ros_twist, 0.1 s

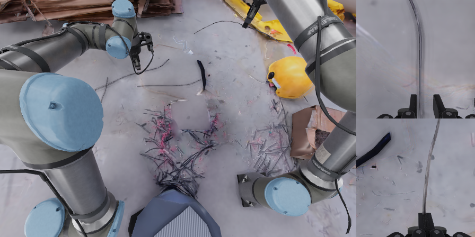R 733 -381 251, 0 0 -100, 86 -50 0, 3. L 659 150 64, 0 0 -100, -97 -22 0, 23. Camera 115 17 758, 32 -8 -94, -8 -100 6

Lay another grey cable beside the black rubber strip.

right_twist: {linear: {x: 0.000, y: 0.000, z: 0.000}, angular: {x: 0.00, y: 0.00, z: 0.00}}
right_gripper: {position: 0.000}
left_twist: {linear: {x: -0.001, y: -0.001, z: -0.093}, angular: {x: 0.00, y: 0.00, z: 0.00}}
left_gripper: {position: 0.023}
